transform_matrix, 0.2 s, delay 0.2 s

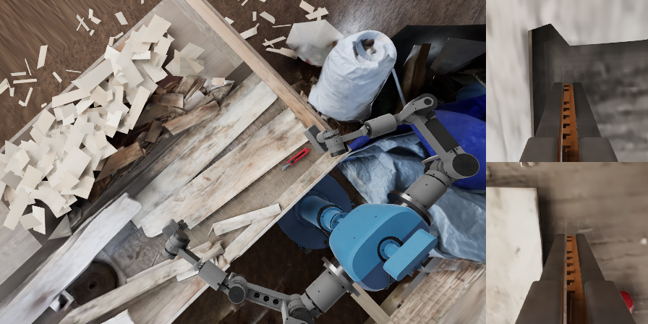R 391 -188 20, 1 0 -100, -99 11 -1, 0. L 548 605 19, 19 -2 -98, -97 11 -20, 0. Camera 523 173 1306, 3 -3 -100, -69 -72 0
right matrix: -0.110 -0.994 0.008 0.391 -0.994 0.110 0.005 -0.188 -0.005 -0.007 -1.000 0.020; gripper: 0.000
left matrix: -0.109 -0.975 0.195 0.548 -0.994 0.108 -0.017 0.605 -0.005 -0.195 -0.981 0.019; gripper: 0.000

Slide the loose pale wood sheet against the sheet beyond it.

right matrix: -0.101 -0.995 0.008 0.392 -0.995 0.102 0.005 -0.188 -0.005 -0.007 -1.000 0.016
left matrix: -0.108 -0.975 0.196 0.549 -0.994 0.107 -0.016 0.604 -0.005 -0.197 -0.980 0.014
